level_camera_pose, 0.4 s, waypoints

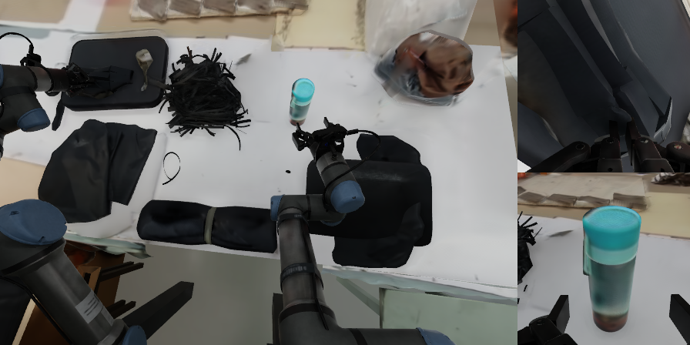R 140 694 329, -17 43 89, 98 0 19, 86. L -705 771 560, 22 82 53, 57 -55 62, 9. Camera 870, -4 97 23, 100 4 0
R535674332483543589598500519086 L324693390522582553557445562009

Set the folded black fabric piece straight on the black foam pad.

R535674332482543589598500519087 L325687391498591542564469571000
